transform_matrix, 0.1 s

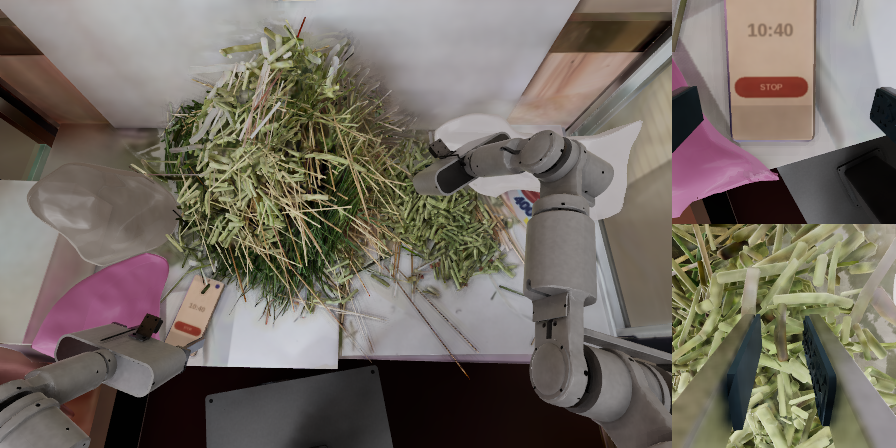R 675 -430 99, 44 19 -88, 40 -92 0, 22. L 423 133 75, 26 -14 -96, -46 -89 0, 94. Base. Camera 332 -197 776, 35 -3 -94, -16 -99 -3
right matrix: 0.805 0.397 0.440 0.675 0.348 -0.918 0.192 -0.430 0.481 -0.002 -0.877 0.099; gripper: 0.022
left matrix: 0.847 -0.464 0.260 0.423 -0.443 -0.886 -0.140 0.133 0.295 0.004 -0.955 0.075; gripper: 0.094
base: 0.000 0.000 0.000

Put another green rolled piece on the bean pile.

right matrix: 0.805 0.397 0.442 0.676 0.346 -0.918 0.194 -0.430 0.482 -0.003 -0.876 0.104; gripper: 0.030
left matrix: 0.847 -0.463 0.260 0.423 -0.441 -0.886 -0.141 0.133 0.296 0.004 -0.955 0.075
